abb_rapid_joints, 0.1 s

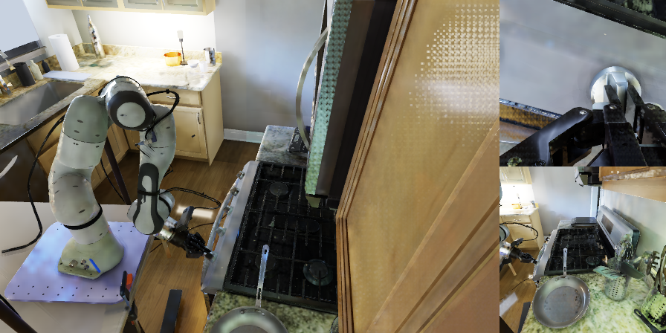R joints 31 28 -7 -162 -148 118 -7, 380 36 18, 81 -18 -56, -4 -97 26, 11. Camera 545 -633 1000, 0 78 -63, 100 1 0
MoveAbsJ [31.3,28.0,-6.8,-162.1,-147.9,117.8,-7.3], vmax, fine, tool0;
g_MoveTo 11.1;

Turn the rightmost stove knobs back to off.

MoveAbsJ [26.9,27.6,-3.7,-162.7,-149.9,117.0,13.7], vmax, fine, tool0;
g_MoveTo 0.3;
